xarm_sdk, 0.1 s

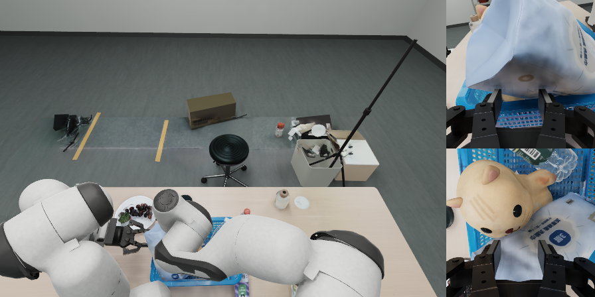R 290 182 223, 14 5 -99, -98 -10 -15, 40. L 292 315 138, 15 -92 -37, -98 -10 -15, 39. Camera -74 1 1110, 68 4 -73, 8 -100 2
right.set_servo_cartesian([289.7, 182.2, 222.6, -171.6, 2.0, -83.6])
right.set_gripper_position(397)
left.set_servo_cartesian([291.6, 314.7, 138.1, -158.0, -66.8, -104.6])
left.set_gripper_position(394)

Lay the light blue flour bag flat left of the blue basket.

right.set_servo_cartesian([290.2, 188.0, 219.6, -171.6, 1.8, -83.7])
left.set_servo_cartesian([290.8, 310.8, 141.3, -158.0, -66.6, -104.4])
left.set_gripper_position(401)
